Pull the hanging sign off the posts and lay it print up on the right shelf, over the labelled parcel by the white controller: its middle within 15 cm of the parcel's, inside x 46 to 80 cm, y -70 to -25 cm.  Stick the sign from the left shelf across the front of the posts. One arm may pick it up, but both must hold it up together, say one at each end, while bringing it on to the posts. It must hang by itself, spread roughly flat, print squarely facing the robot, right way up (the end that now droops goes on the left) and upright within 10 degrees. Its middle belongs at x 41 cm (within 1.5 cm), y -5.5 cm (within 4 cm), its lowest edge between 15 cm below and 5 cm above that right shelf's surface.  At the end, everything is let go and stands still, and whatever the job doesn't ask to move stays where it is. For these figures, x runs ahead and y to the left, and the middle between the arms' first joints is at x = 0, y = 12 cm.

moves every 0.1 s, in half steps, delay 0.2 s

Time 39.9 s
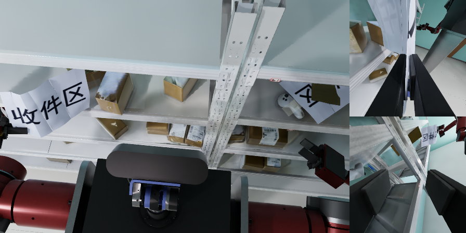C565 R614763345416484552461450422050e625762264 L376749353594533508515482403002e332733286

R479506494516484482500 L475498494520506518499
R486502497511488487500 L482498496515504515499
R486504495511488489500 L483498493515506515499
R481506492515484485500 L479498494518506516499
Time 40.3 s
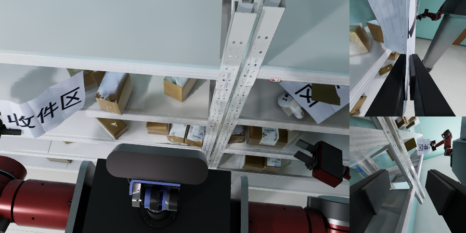C565 R611764344410489542465461415050e627761268 L372749352590542509512495401002e332731285

R484502495513486487500 L484498495513504513499
R486502497511488489500 L490500497509504507499
R486504495511488487500 L492500499507502505499
R486504495511488489500 L494500499505500506499
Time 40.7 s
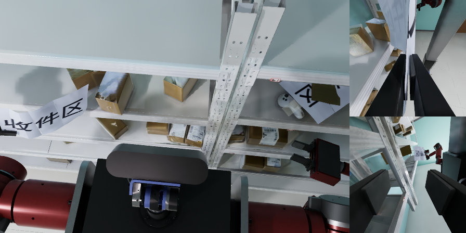C565 R607765342405495531471473408050e628761272 L368749351586550510508506401002e331731284

R490502497509492491500 L496500498
R492502499507492491500
R490504497507492491500
R490502497507492493500
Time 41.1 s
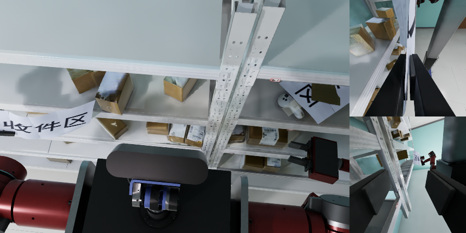C565 R604766341403500524477482404050e629760275 L367749350585552511508509401002e331731284

R490502497507492493500
R492502499507494493500
R494502499506494495500
R494500499504494496500
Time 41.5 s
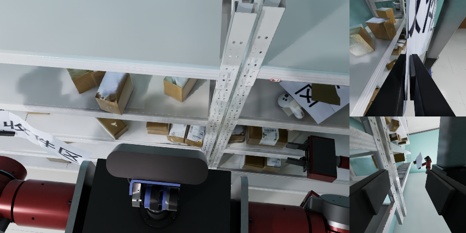C565 R602766340402505519481488403050e629760276 L367749350585552511508509401002e331731284

R494500499505496493500
R494502499506496495500
R494502497504496496500
R496502498504496496500
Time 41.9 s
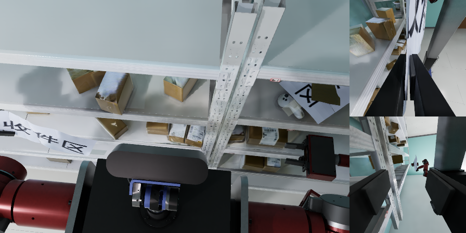C565 R601767340401508515484492402050e629759278 L367749350585552511508509401002e331731284

R496502498504496498500
R496500498504496498500
R496500498504496496500
R494500501504498496500
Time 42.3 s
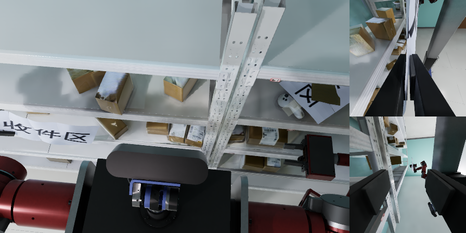C565 R600767339401510512487495401050e629759278 L367749350585552511508509401002e331731284

R496502500504498498500
R496502498504496498500
R496500498502496496500
R496500498504496496500
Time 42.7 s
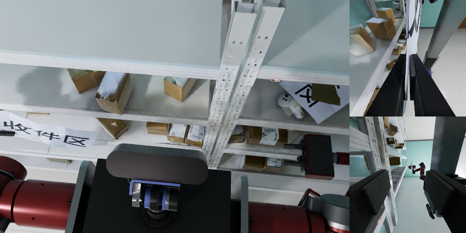C565 R599767339401512511489498401050e629759279 L367749350585552511508509401002e331731284

R496502498
hold
hold
hold
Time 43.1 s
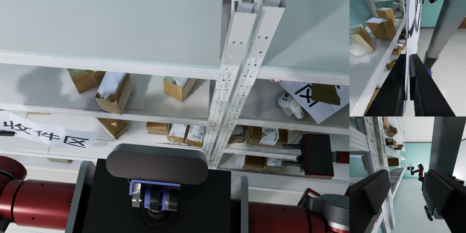C565 R599768339401514509491499400050e629759279 L367749350585552511508509401002e331731284

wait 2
L502504502e500502502
L511518505496500500499e502504504
L523534508492500501499e505510508
L535548511488502503499e509514509
L545560512486502503499e511518513
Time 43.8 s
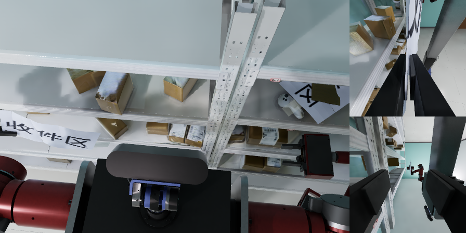C565 R599768339401514509491499400050e629759279 L370753352584553510508506400002e332732285

L559568511488502503499e513522513
L573572509488506503499e518526516
L583572505488508503499e520528522
L595568503492510503499e522530522
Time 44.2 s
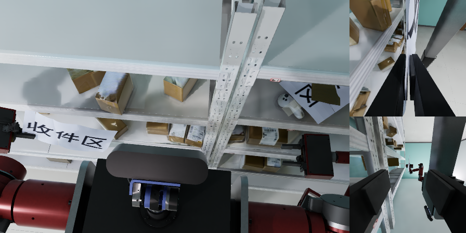C565 R599768339401514509491499400050e629759279 L382768354583556502505496400002e335736288

L604560499496512502499e524530526
L612548494498514500499e526530526
L616538491502516498499e527528528
L616524489506516495499e529526528
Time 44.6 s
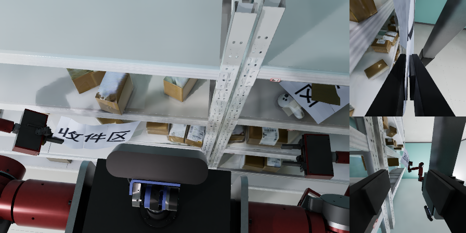C565 R599768339401514509491499400050e629759279 L404782354581558493497492400002e340742293

L611512486507514493499e528524526
L605502484507514493499e526522524
L593496484507512493500e524518522
L575490485507510493500e522514516
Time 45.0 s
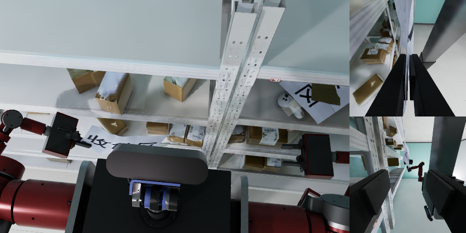C565 R599768339401514509491499400050e629759279 L428785352582556487486498401002e345748298

L555490487505508493500e515512513
L532492493504504496500e509506507
L510498497e504502502
hold
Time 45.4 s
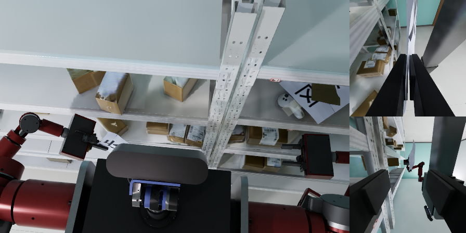C565 R599768339401514509491499400050e629759279 L440784349583553485480503402002e349750301

hold
hold
hold
hold
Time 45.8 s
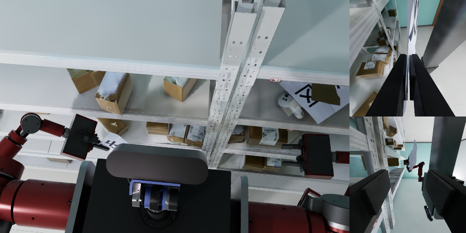C565 R599768339401514509491499400050e629759279 L440784349583553485480503402002e349750301

L506502499e504504500
L522510496496498500500e518514500
L544520494492496503500e536526503
L568524492490498503500e555534507
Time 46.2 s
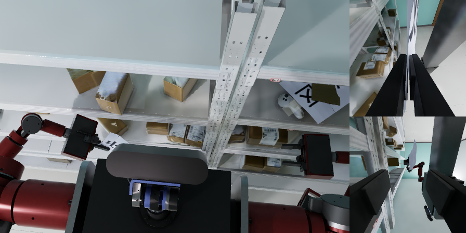C565 R599768339401514509491499400050e629759279 L442785349583553485481502402002e352752302

L587522488490498503500e573540509
L605516488492498503500e585540508
L621504489494498501500e597538511
L630488490498496500500e604532513
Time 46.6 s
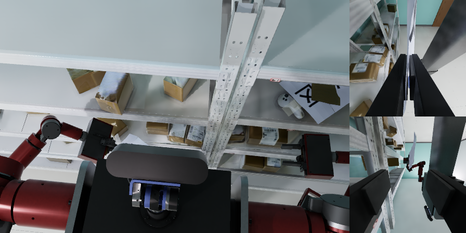C565 R599768339401514509491499400050e629759279 L460791347581556483483494402002e366759303

L634472492e608522512
L632456494502496498500e608514514
L624442497506494497500e602506513
L608438498508496495500e591498512
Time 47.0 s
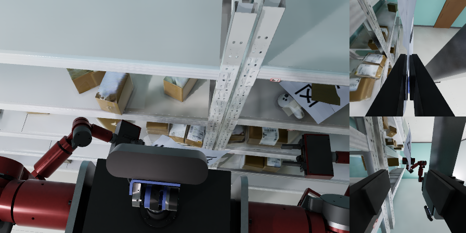C565 R599768339401514509491499400050e629759279 L488787346581557486487494401002e388764306

L590438500507496493500e575494509
L566448500506496495500e557492507
L538468499e533494505
L514488499e512498501
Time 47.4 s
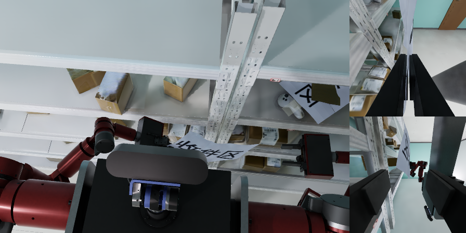C565 R599768339401514509491499400050e629759279 L507775346583555492491499400002e403764308

L502498500
hold
hold
hold
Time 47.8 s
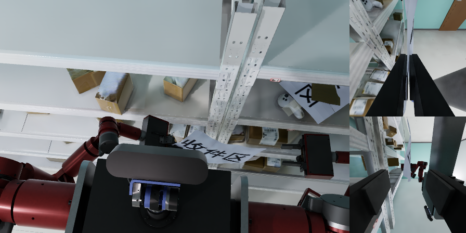C565 R599768339401514509491499400050e629759279 L509773346583555492491500400002e407763309

hold
R488504501502498500500
R478510504
R480510504
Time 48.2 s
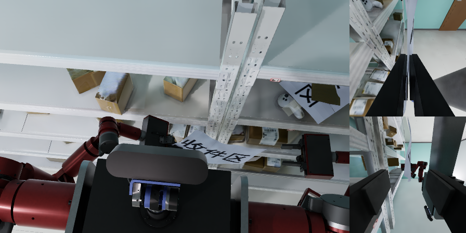C565 R598768339401514508491500400050e628759279 L509773346583555492491500400002e407763309

R478508504
R476510504
R474512504
R474512504
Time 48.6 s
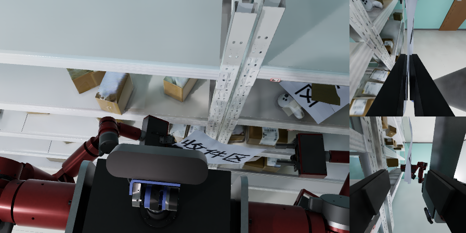C565 R593770340401514508492500400050e625761279 L509773346583555492491500400002e407763309

R474510504
R474510504
R484508501
R484506501
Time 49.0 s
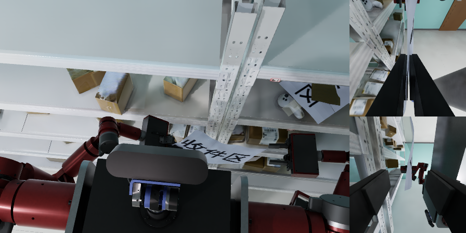C565 R587773341401514508492500400050e622762279 L509773346583555492491500400002e407763309

R478506504
R476506502
R478506502
R480506502
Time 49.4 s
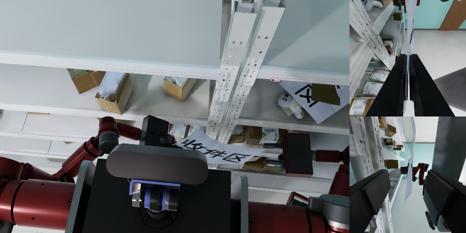C565 R583774342401514508492500400050e619763279 L509773346583555492491500400002e407763309

R482506502
R488504501
R490502501
R488502501
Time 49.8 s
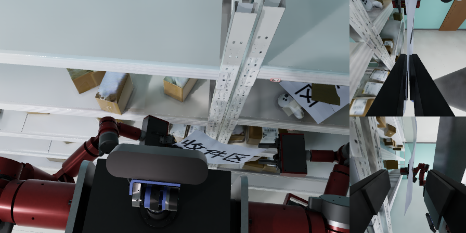C565 R580775342401514508492500400050e617763278 L509773346583555492491500400002e407763309

R486502501
R488502501
R490500499
R490500499
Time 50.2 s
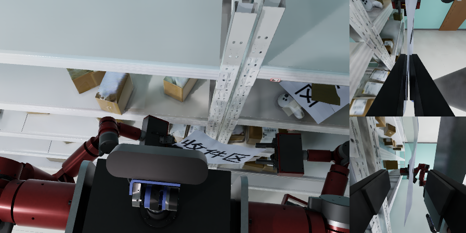C565 R577776343401514508492501400050e615764278 L509773346583555492491500400002e407763309

R492502501
R492502501
R492500501
R494500501
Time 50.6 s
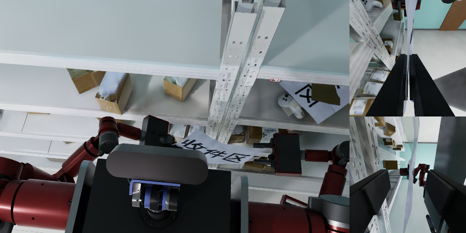C565 R575776343401514508492501400050e614764278 L509773346583555492491500400002e407763309

R496502500
R496502500
R496500500
R494500501
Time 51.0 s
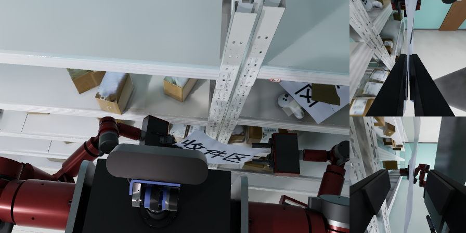C565 R574776343401514508492500400050e614764278 L509773346583555492491500400002e407763309

R494500501
R496500500
R496502500
R496502500
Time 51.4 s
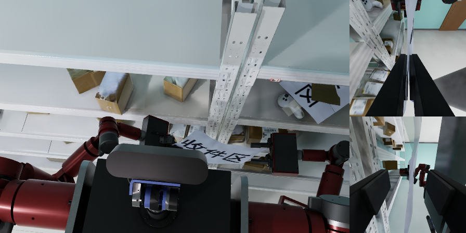C565 R573776343401514508492501400050e613764278 L509773346583555492491500400002e407763309

R496500500
R494500501
R494502499
hold
